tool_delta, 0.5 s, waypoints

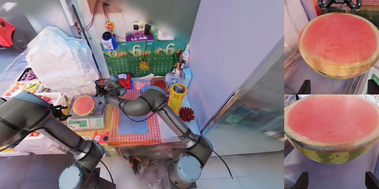R -446 987 725, -66 71 -24, -51 -19 84, 88. L -650 959 591, 60 58 55, 57 18 -80, 87. Camera 1166, -2 78 63, 100 2 0

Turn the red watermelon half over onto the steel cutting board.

R499511529505503496500 L490497512498502501500
